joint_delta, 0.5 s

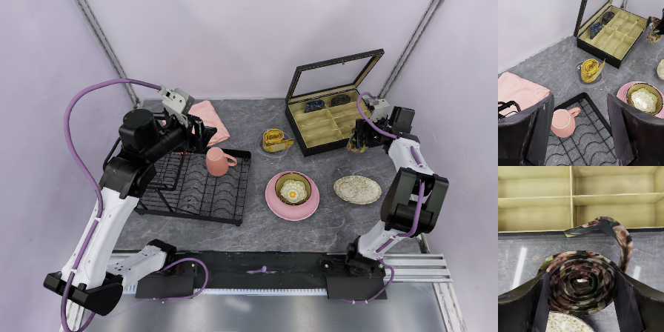R joints -19 96 67 -16 -25 -21, 432 -379 140, 74 20 -64, 25 -97 -2, 60. L joints -21 59 76 -28 16 3, 288 146 404, 78 -60 -19, -61 -79 0, 57. Camera -161 11 969, 50 2 -87, 1 -100 -2

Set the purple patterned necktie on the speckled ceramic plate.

R461327349487453468479 L500500500500500500501
